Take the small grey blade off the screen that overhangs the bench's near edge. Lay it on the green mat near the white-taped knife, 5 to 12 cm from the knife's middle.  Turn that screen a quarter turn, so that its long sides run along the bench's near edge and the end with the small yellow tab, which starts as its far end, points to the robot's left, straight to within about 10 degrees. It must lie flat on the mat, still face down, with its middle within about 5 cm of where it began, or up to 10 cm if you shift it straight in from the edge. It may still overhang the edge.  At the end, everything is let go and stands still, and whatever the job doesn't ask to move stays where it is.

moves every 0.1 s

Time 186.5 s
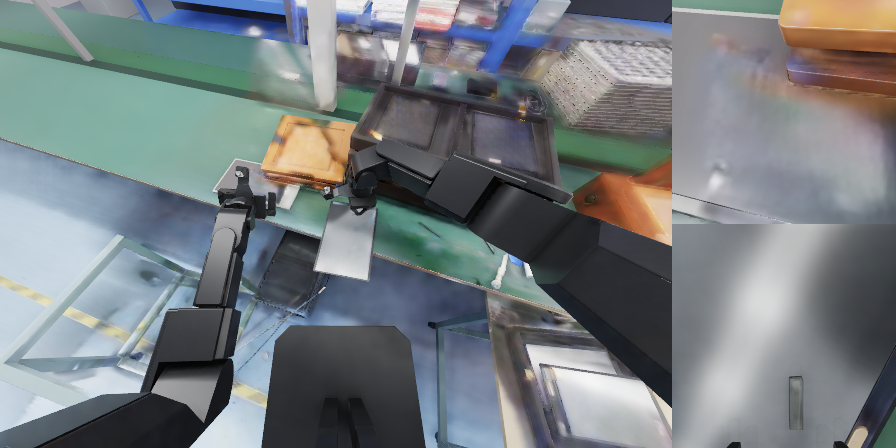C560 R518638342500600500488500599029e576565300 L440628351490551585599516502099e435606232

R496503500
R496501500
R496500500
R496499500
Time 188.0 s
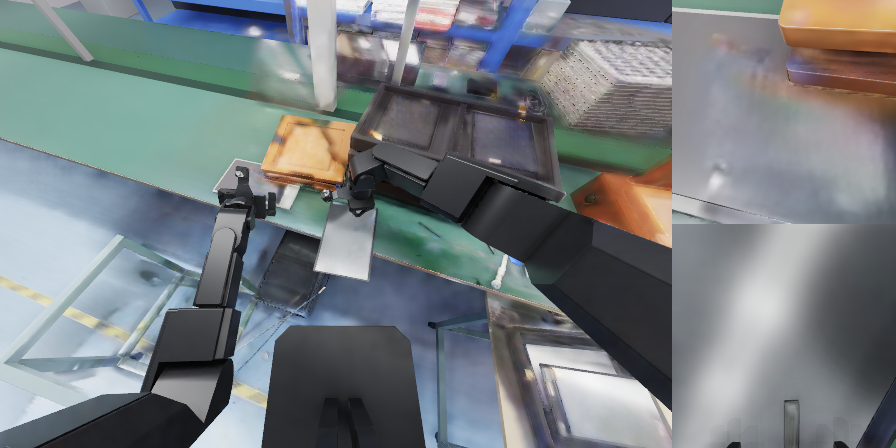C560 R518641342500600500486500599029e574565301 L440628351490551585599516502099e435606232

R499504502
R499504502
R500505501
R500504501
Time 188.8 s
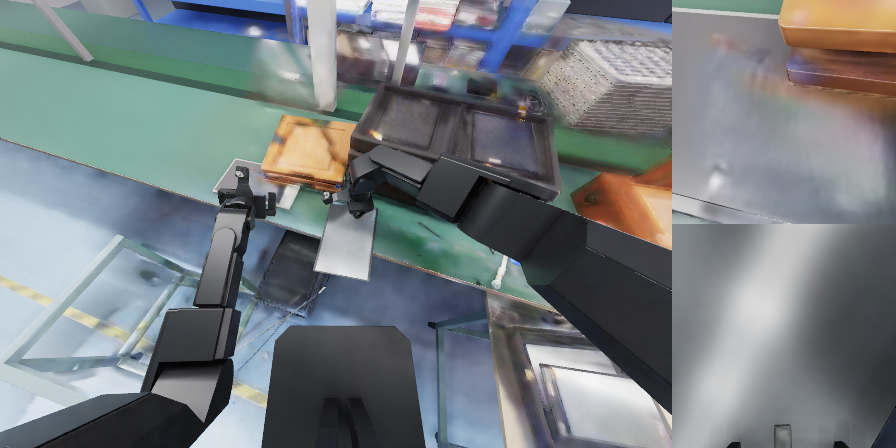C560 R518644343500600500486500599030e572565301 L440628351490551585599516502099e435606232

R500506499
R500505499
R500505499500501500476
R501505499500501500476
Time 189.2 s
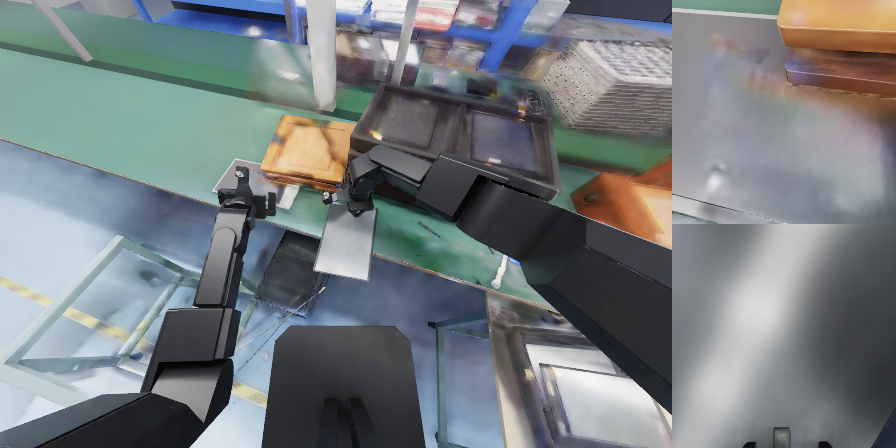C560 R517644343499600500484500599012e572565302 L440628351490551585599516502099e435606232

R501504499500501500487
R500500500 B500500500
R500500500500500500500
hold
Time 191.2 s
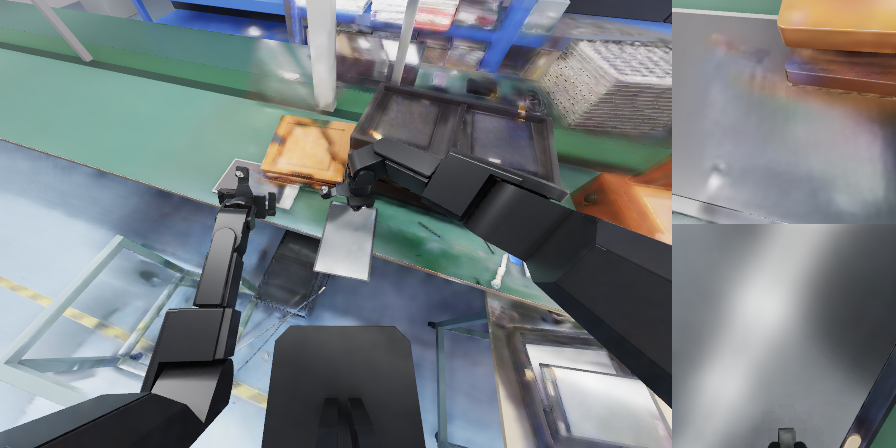C560 R517638342500600499486500599004e575564301 L440628351490551585599516502099e435606232

hold
hold
hold
R513499493500503500500 L503501497503504502460
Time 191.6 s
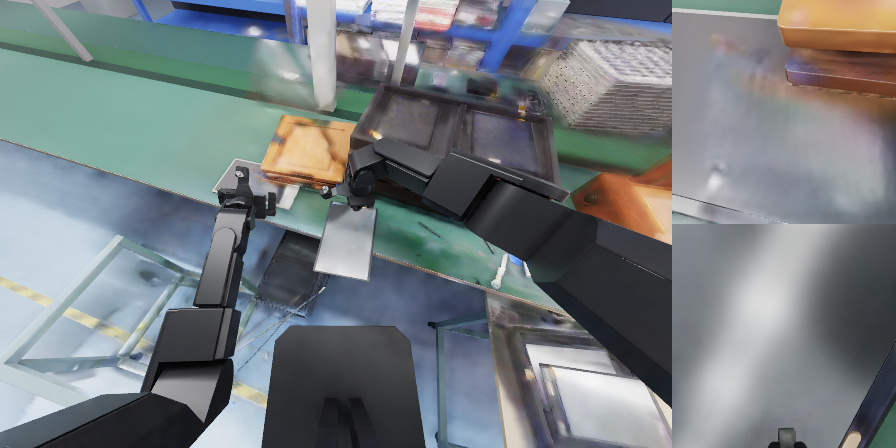C560 R517637342500600500487500599004e577565300 L440627351491550586599516501093e435606232

R526499485500505500500 L507502493506508504460
R529502483500504500500 L505506490504507505466
R529507477499504500500 L502509487504507506487
R524503476499505501500 L505504490507509506500
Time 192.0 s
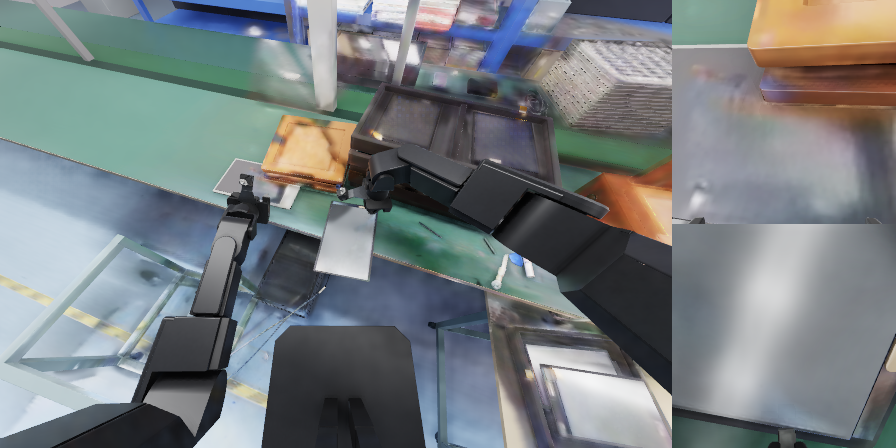C560 R529636337500600501495499600004e589567295 L444627349498540592598520493051e433606228

R523500476499504501500 L505507488506509506500
R531502477499505500500e535497483 L504509487505509507500
R531503477500506500500e535494483 L506508487505509507500
R532502476500504499500 L506508488505509506500
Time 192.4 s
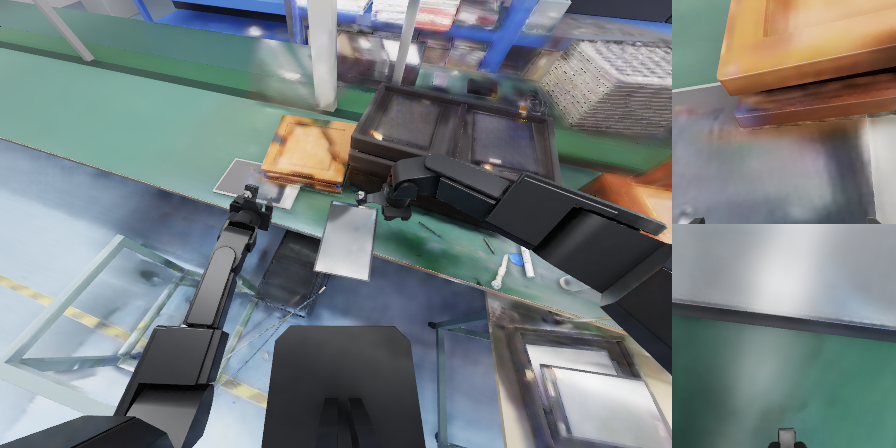C560 R542635331500600502505498600004e602566288 L447626346507529595595529484051e429605225

R529502475499504500500 L505511487505509506500
R528505473498505500500 L504512487505510507500
R528504475499505501500 L504512487505509507500
R530502477499505500500e529489480 L504512487505509507500
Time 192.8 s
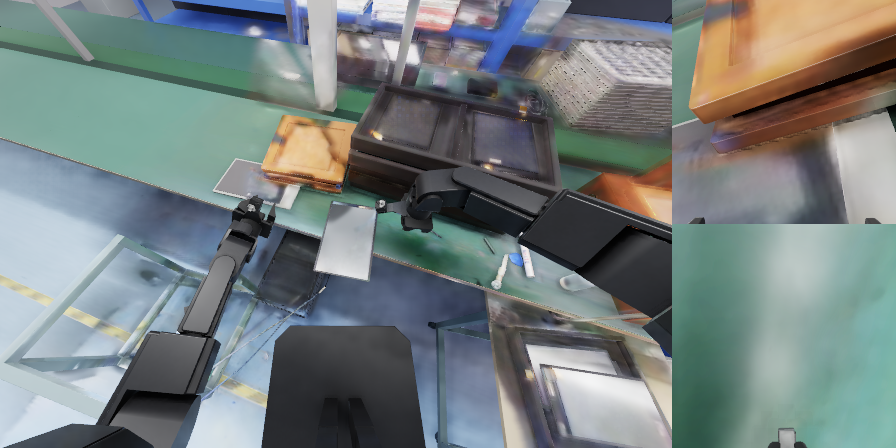C560 R554635323499600501514499599004e614565280 L451627343518519597589538476051e424603223

R531501477499506500500e529486481 L506513487505509506500
R532502476499505499500 L504513487504509507500
R531501477499505500500 L504513487504509507500
R529504473498505500500 L504511487505509507500
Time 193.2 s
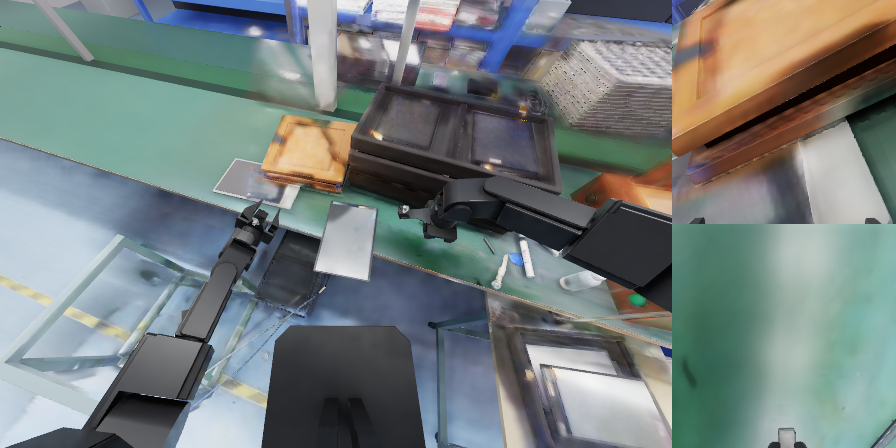C560 R567635316500600501522499597004e625559272 L454628340529510595583547469051e421602222

R529503475499506500500 L504512487505509506500
R530502477499506500500 L505512487505509506500
R531503476499505500500 L504513487505509507500
R531504477499505500500 L504513487504509507500
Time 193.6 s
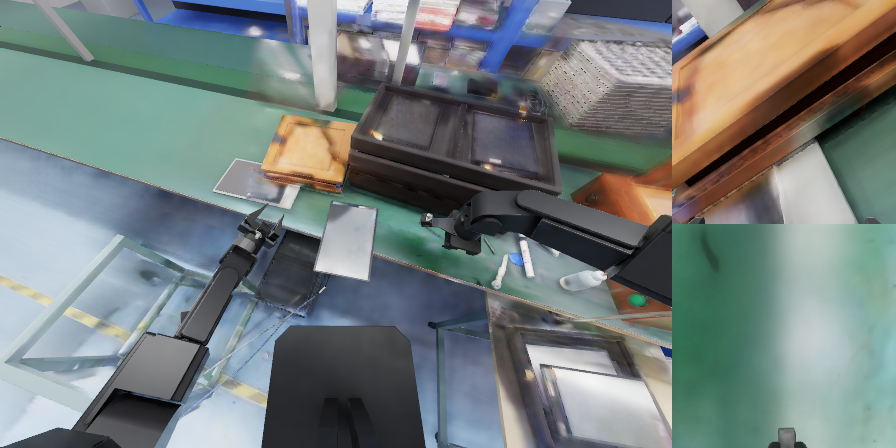C560 R579635309499600501531499595004e633555262 L458629336541502591575556465051e419601222

R532508477499505499500 L504513487505509507500
R532511478499504499500 L505511486507510508500
R524511481 L504511489504508506500
R519513485 L504510489505509506500
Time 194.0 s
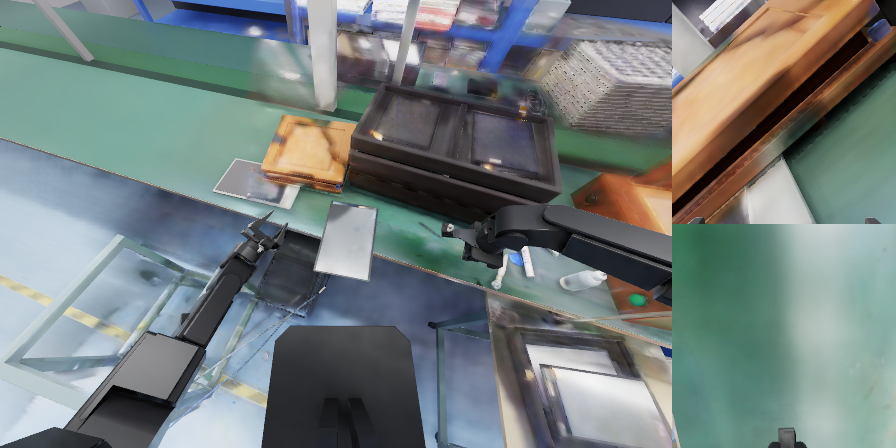C560 R589637302499600501536499593004e638551255 L462631331552497585566565462051e417600223

R514516489 L506508488509512508500
R512519490 L507512487509513509500
R513520491498501498500 L507510490510513509500
R509516494 L507508490510513509500
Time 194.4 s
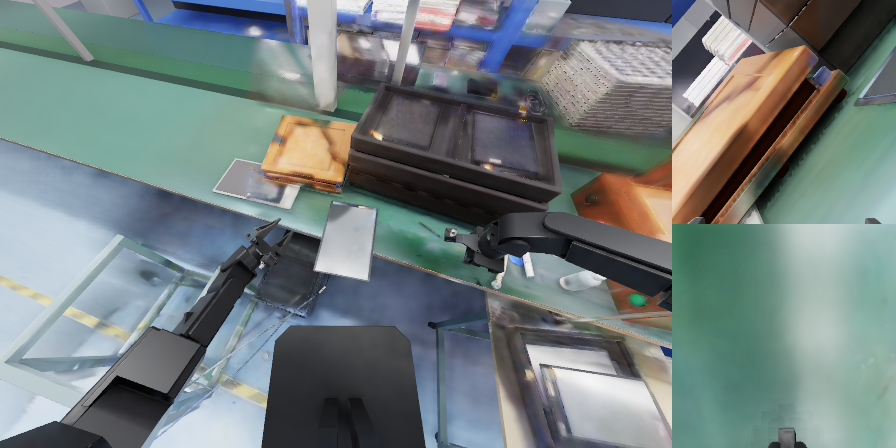C560 R592641301498600502536499593004e638551254 L467633325568490573552577463051e415599226

R505514494 L507509489510513509500
R502511495 L506509489510513509500
R502511494 L506510490510512509500
R501510495 L507508490510513509500
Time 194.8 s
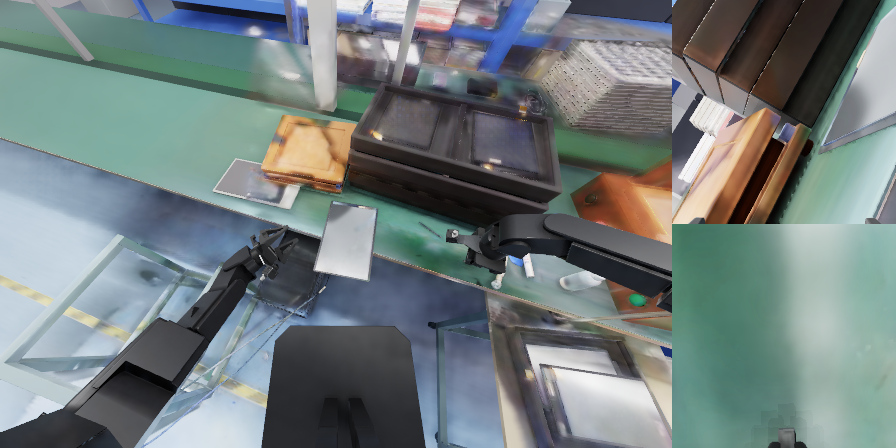C560 R593642301499600502537498593004e638551254 L472635320581487557536588469051e415599230

R500510494 L507509489510513509500
R499509494499499499515 L507508490510513509500
R498509494498499499515 L506509490509512509500
R498499493498499499510 L507508489510513509500
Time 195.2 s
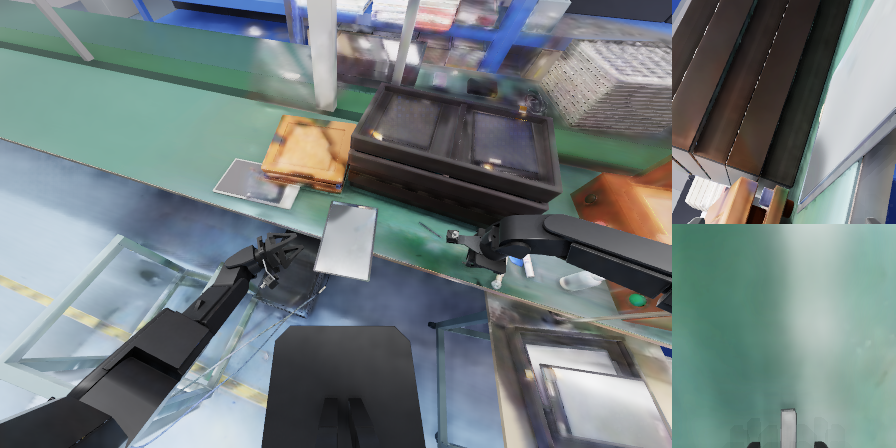C560 R594643301500600502537498593017e639551253 L477637314592488538521595478051e415598235

R497490494 L507508489511513508500
R495477492503500500500 L507508491510512508500
R496471492508499500500 L507507492508511507500
R499476489506498499500 L506505494506508505500
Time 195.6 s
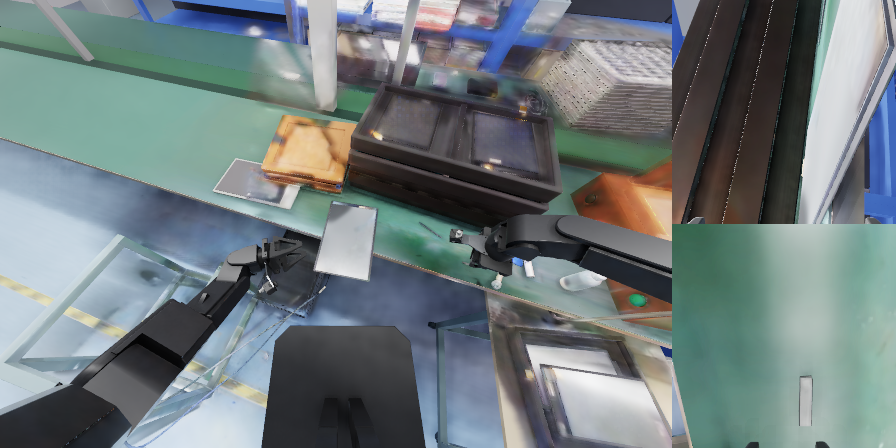C560 R593636299501600506537494593018e641547251 L479639310597493522509599489051e415597240

R498483489505498499500 L505505496505506504500
R495485492506499499500 L505504496505506504500
R496486491505498499500 L506503496504506504500e497495513
R500490492504498499500 L505502498503504502500e497495512
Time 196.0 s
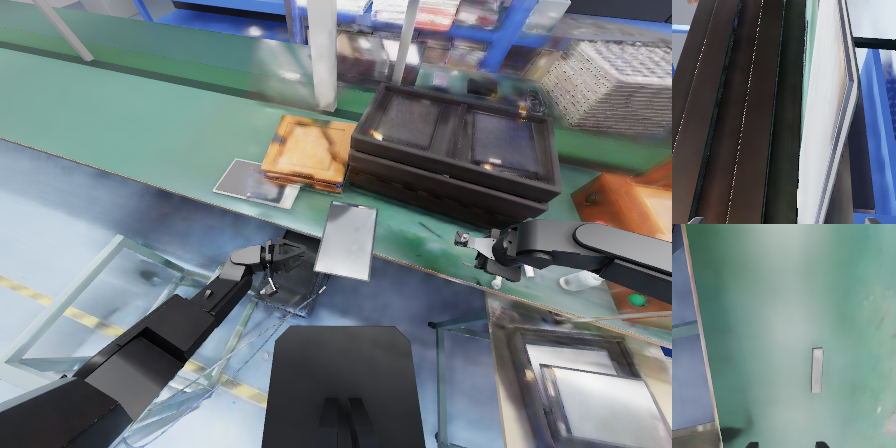C560 R592630296502599514536487592018e643543247 L483640307599496513505600496051e416597243

R500492495504499499500 L502502498502504502500
R499493494 L495503500501502503500
R499492494503499499500 L496503499502503503500
R500492496503500499500 L496502500503503503500
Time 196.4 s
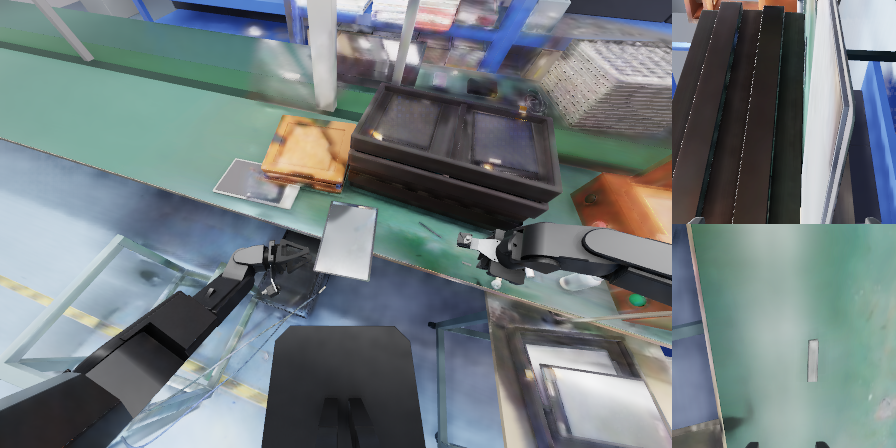C560 R591628295502598518536483592018e644542245 L484641306599497510504600498051e416596245

R500492494503499499500 L497503500502503504500
R500493496 L498502500502502503500e494494509
R501496496 L497501500e494494508
R501499498 L494501501
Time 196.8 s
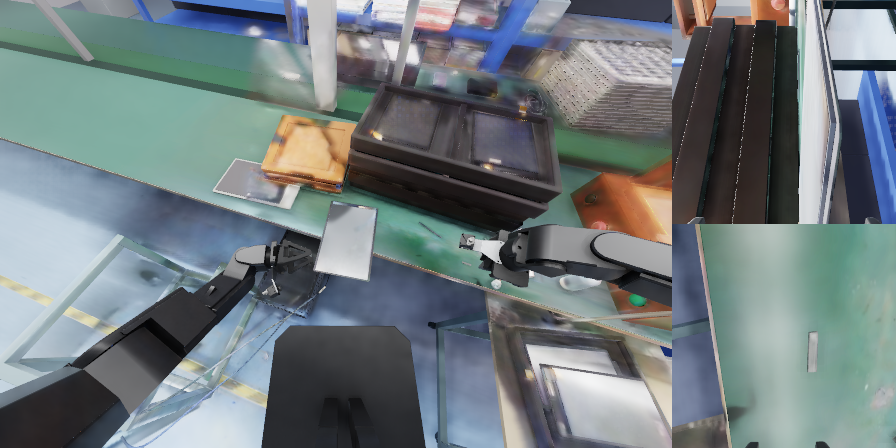C560 R591626294502598520536480591018e645540244 L485641305600499507501600500051e415596246

R501500498 L493501502
R501500498 L495501502
R501499498 L495501502
R502499500 L495501502
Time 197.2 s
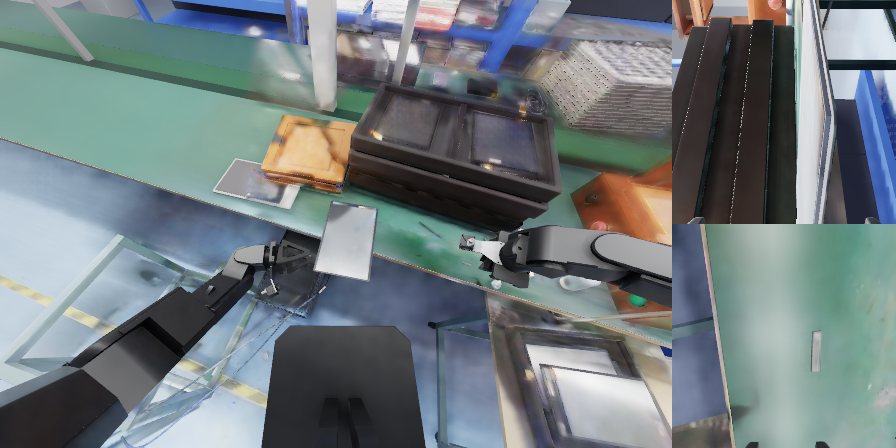C560 R591626294502598520535480591018e645540244 L484641306600499507500600500051e415595247

L497500502
hold
hold
hold
L509504500500505500500
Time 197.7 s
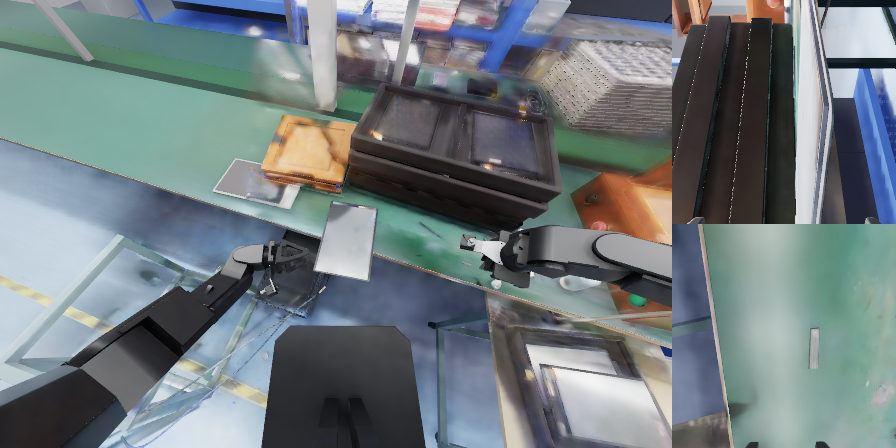C560 R591626294503598520535480591018e645540244 L483642305600500505500600501051e415595248

L517510500500510500500
L526509503499507499500
L534505502499503498500
L529503495499503498500e514503511
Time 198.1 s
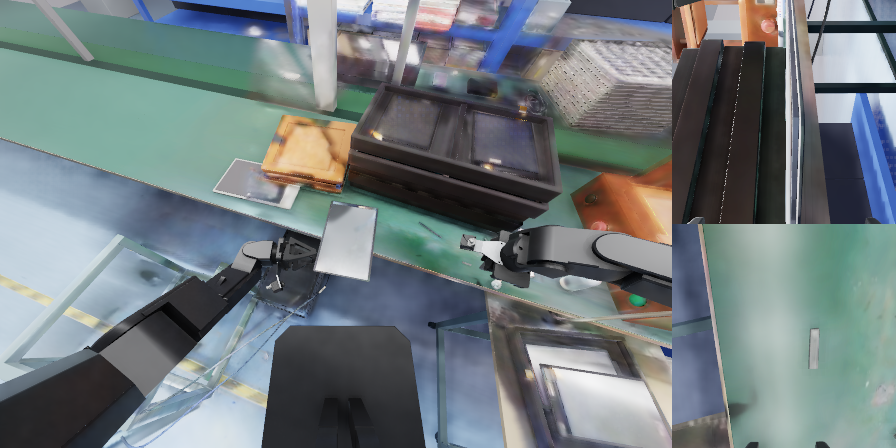C560 R591626294503598520535480591018e645540244 L489644307600501498499600500051e420596253

L522502496e509500511
L518501498
L516500498
L514500497
